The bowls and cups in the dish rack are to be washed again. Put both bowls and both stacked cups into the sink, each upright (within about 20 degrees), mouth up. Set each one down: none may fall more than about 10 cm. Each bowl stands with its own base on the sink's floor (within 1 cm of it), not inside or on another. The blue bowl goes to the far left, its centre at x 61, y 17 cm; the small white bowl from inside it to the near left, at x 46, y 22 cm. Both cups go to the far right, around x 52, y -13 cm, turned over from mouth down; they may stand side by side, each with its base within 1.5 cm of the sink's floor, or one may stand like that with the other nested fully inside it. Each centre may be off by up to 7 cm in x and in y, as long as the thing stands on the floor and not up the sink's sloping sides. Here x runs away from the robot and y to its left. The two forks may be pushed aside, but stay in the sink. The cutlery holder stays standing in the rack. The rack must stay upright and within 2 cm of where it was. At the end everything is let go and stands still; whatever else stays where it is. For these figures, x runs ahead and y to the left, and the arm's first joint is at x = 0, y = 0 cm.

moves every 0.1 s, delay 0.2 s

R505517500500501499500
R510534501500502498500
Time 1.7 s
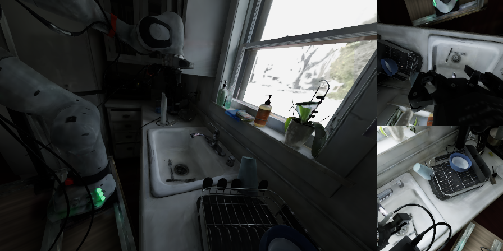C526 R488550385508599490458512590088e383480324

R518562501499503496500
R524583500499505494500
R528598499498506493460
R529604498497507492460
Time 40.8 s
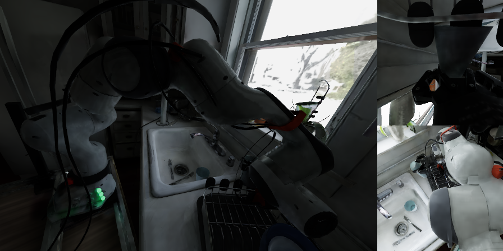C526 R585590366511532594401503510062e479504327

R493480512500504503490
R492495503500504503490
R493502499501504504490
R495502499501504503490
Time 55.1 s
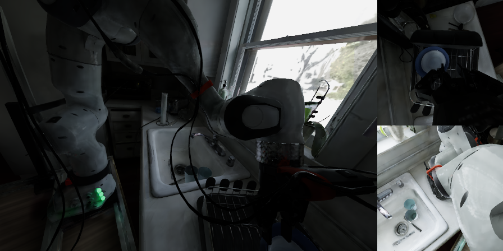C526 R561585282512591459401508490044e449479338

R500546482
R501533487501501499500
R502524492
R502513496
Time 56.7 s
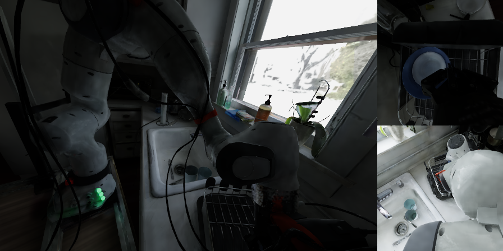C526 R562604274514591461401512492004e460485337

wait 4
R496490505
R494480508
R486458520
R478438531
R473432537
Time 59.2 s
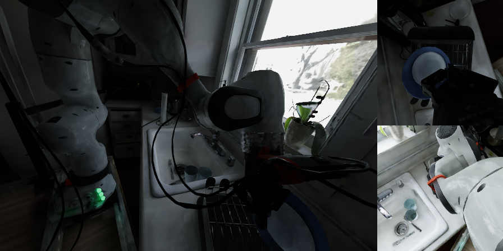C526 R554581288514591461401512492004e439475337

hold
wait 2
R495496513498498499497
R491492527495496498497
R481487552492493496497
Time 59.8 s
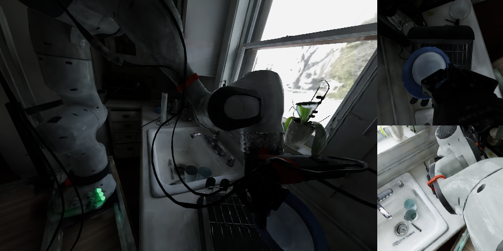C526 R554581288514591461401512492004e438475337

R473482573490491495497
R466480588490488494497
R461478593491487493497
R459478593491486493497
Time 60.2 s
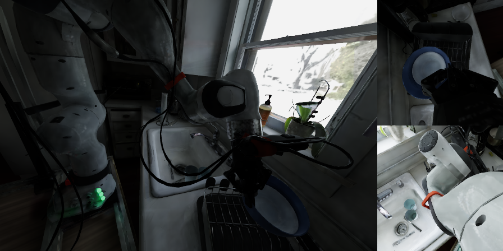C526 R551578302519586453402513483004e430473337

R459479590492486494497
R460481588492486495497
R462483588493485495497
R464486588494484496497
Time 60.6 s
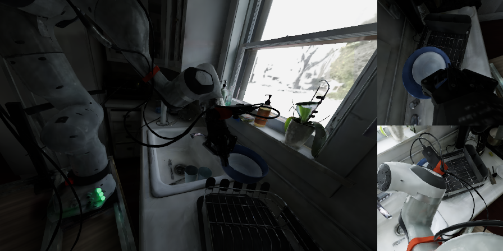C526 R540573332532580450407516467004e415472337

R466488588495484496497
R467490588497484497497
R467492590499484499497
R466495591501483501497
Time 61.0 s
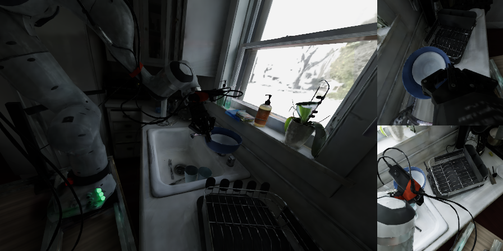C526 R530568359545575451415518450004e406472335

R466498593502483502497
R468502594503482503497
R470505596503482504497
R474516598503481504497
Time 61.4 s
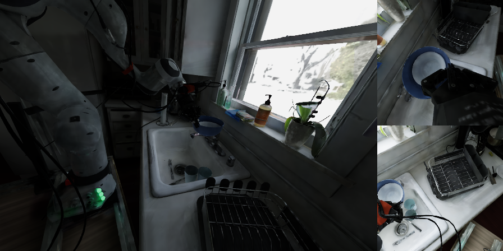C526 R519566386555574461427519434004e404473335

R477527601503479505497
R481547597503478506497
R485561592503478506497
R493579576502479504497
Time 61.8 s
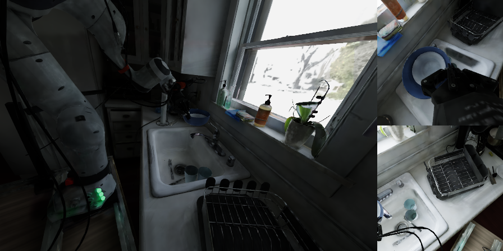C526 R509568412562575475444520420004e407472339

R499591564501480503497
R504602546500483503497
R508608535500485504497
R511611526501487504497
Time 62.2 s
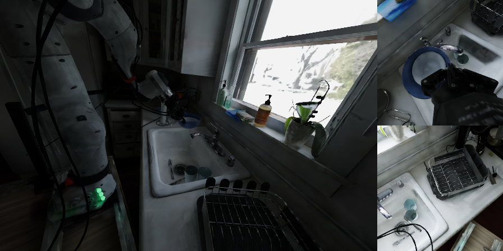C526 R505588431565575490463519409004e418472351

R512613523501488505497
R513614520502490505497
R512616520502491505497
R511612519502493505497
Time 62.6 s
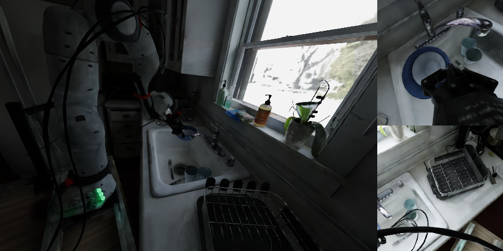C526 R507616435567574498478518404004e437479367

R510608518502495505497
R509593517501497505497
R508579515501499504497
R506562513501500503497
